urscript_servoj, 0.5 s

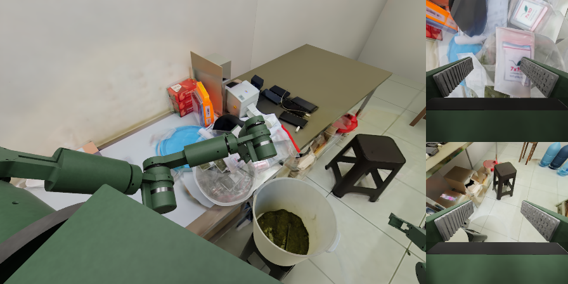R joints 111 -88 74 76 -9 -51 -158, 666 -432 141, 74 -2 -67, -3 -100 0, 85. L joints -126 -111 134 -57 15 97 -29, 644 242 192, 32 31 -89, -21 -90 -39, 85. Torso joints 349. Base. Head 26 48. Camera 104 27 888, 59 34 -73, 47 -88 -3
servoj([1.9376, -1.5410, 1.2899, 1.3310, -0.1513, -0.8866, -2.7593]) # right
rq_move(0) # right
servoj([-2.2006, -1.9369, 2.3350, -0.9923, 0.2657, 1.6889, -0.5005]) # left
rq_move(0) # left
set_torso([0.349])
set_base([0.000, 0.000, 0.0000])
set_head([0.4542, 0.8363])

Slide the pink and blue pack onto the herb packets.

servoj([-2.1791, -1.9692, 2.3573, -0.9417, 0.2867, 1.6552, -0.5447]) # left
rq_move(1) # left
set_base([0.000, 0.000, 0.0021])
set_head([0.4527, 0.8354])
